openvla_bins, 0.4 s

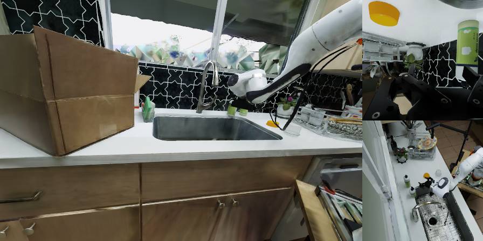R 522 -131 893, 71 26 66, -59 -30 75, 88. Camera 510, 10 -94 -33

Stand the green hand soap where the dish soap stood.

92 122 142 122 92 128 255
